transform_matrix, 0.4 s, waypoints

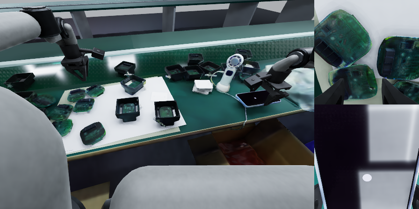R 463 -371 49, 0 1 -100, 98 19 1, 78. L 523 373 119, 0 0 -100, -98 -18 0, 34. Base. Camera 63 62 418, 70 1 -72, 0 -100 -1
right matrix: -0.188 0.982 0.004 0.463 0.982 0.188 0.008 -0.371 0.007 0.006 -1.000 0.049; gripper: 0.078
left matrix: 0.185 -0.983 -0.003 0.523 -0.983 -0.185 0.000 0.373 0.000 0.003 -1.000 0.119; gripper: 0.034
base: 0.000 0.000 0.000

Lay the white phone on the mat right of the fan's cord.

right matrix: -0.242 0.970 0.006 0.471 0.970 0.242 -0.003 -0.433 -0.004 0.005 -1.000 0.044; gripper: 0.068
